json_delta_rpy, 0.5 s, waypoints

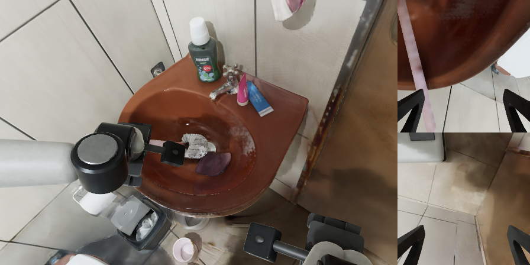R 317 -193 82, 3 -2 -100, 100 -3 3, 89. L 398 204 82, 0 34 -94, -97 -24 -9, 84. Camera 262 -112 559, 43 35 -83, 35 -92 -20

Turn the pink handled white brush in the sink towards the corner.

{"left": {"position": {"x": 53.3, "y": 5.1, "z": -8.2}, "rotation": {"roll": 10.1, "pitch": -2.5, "yaw": 7.2}, "grip": 0.73}}
